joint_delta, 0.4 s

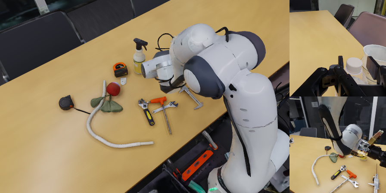R joints 7 30 -12 -119 -75 101 -33, 494 -290 200, -18 -97 -19, -98 19 0, 46. Camera 36 390 1057, 44 -30 -85, -57 -82 0

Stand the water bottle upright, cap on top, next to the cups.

R521479519501542489480543
